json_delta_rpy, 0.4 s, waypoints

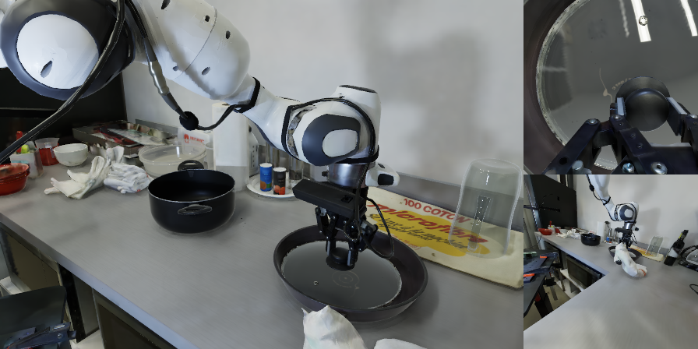R 737 15 71, -2 0 -100, -36 93 0, 46. Camera 329 -525 499, 36 86 -35, 92 -39 0

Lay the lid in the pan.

{"arm": {"position": {"x": 13.2, "y": -0.7, "z": -14.1}, "rotation": {"roll": 0.2, "pitch": -1.2, "yaw": 1.5}, "grip": 0.07}}
